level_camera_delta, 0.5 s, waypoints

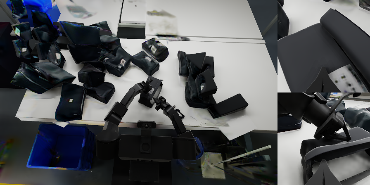R 117 1211 589, -65 20 73, 75 1 66, 0. L 97 1237 718, 62 63 46, 57 3 -82, 0. Camera 1331, -1 88 47, 100 1 0

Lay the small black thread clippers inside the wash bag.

R543502482497471487535 L489526492494499505500
